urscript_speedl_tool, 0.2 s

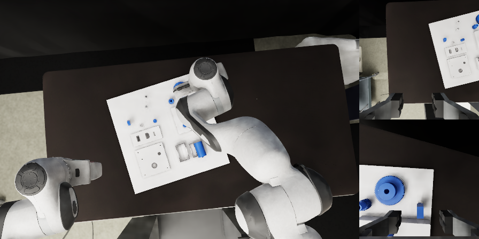R 75 1213 248, 0 100 2, 93 0 37, 50. L -323 994 -54, -2 100 1, 100 2 7, 37. Camera 1285, 0 99 10, 100 0 0

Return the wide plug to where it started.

speedl(in_tool([-0.138, -0.102, -0.176, 0.03, -0.01, 0.11]), a=5) # right
rq_move(0) # right
speedl(in_tool([0.000, 0.000, 0.000, 0.00, 0.00, 0.00]), a=5) # left
rq_move(136) # left
